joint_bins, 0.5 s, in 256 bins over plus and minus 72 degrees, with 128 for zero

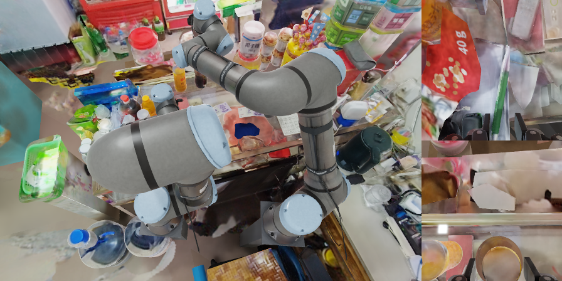R joints -50 -126 -73 -52 83 19, 726 150 215, 33 11 -94, 32 -95 0, 55. L joints -66 -86 -145 -39 90 11, 347 240 70, 0 0 -100, 22 -98 0, 30. Camera -147 47 994, 46 2 -89, 7 -100 1

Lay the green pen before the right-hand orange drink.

126 143 117 123 125 137 183 128 118 125 141 128 129 89
